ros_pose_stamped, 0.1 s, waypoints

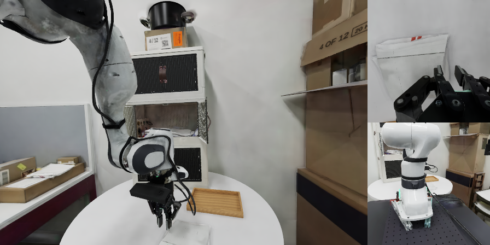R 479 -113 64, -2 -1 -100, 8 100 -1, 30. Camera 32 -378 463, 93 36 -7, 36 -93 -5
pose: {position: {x: 0.4789, y: -0.1125, z: 0.0639}, orientation: {x: -0.039, y: -0.999, z: 0.003, w: 0.009}}
gripper: {position: 0.0300}

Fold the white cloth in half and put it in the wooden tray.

pose: {position: {x: 0.4826, y: -0.1122, z: 0.0653}, orientation: {x: -0.039, y: -0.999, z: -0.003, w: 0.000}}
gripper: {position: 0.0296}
